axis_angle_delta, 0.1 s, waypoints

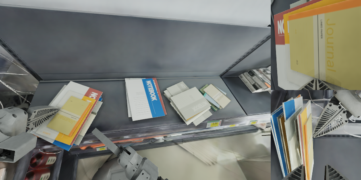R 426 98 97, 71 69 -9, 6 6 100, 28. L 545 268 84, 62 -34 -71, -61 36 -71, 0. Base. Camera 344 27 531, 51 -19 -84, -16 -98 13

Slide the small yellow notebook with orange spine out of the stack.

right position: -0.1 0.1 0.1; rotation: 0.08 0.61 -0.79 0.3; gripper: 2.8
left position: 0.2 0.2 -0.2; rotation: -0.15 0.95 0.26 0.2
base: 0.0 0.0 0.0
